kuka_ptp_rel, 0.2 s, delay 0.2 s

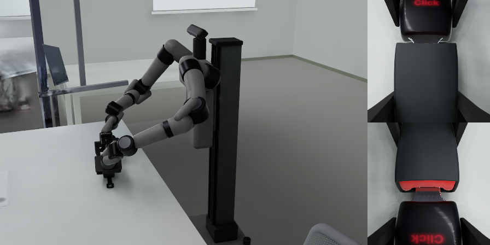R joints -35 16 -56 -96 10 41 -38, 479 149 20, 5 67 -74, 100 -7 0, 53. L joints -29 62 -37 -88 17 -10 -71, 484 235 24, -5 -67 -74, -100 6 1, 48. Torso joints 520. Base. Camera 610 1873 825, -25 -91 -34, -97 26 0

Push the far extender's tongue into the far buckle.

R: PTP_REL {A1 -0.04, A2 0.19, A3 0.13, A4 -0.20, A5 0.11, A6 0.00, A7 -0.23}
R: GRIP(76.4)
L: PTP_REL {A1 -0.03, A2 0.06, A3 0.39, A4 0.53, A5 -0.52, A6 -0.19, A7 -0.22}
L: GRIP(76.0)
